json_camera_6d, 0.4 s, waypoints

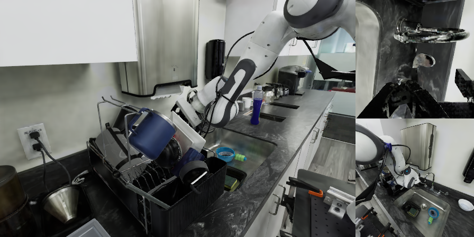R -18 25 901, -62 51 60, -58 -81 10, 56. Camera 472, -1 -94 -34
{"arm": {"position": [-0.018, 0.025, 0.901], "rotation": [-0.533, 0.282, -0.798, -0.575, -0.812, 0.097], "gripper": 0.056}}

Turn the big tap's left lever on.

{"arm": {"position": [-0.058, 0.063, 0.947], "rotation": [-0.537, 0.292, -0.791, -0.581, -0.808, 0.096], "gripper": 0.056}}
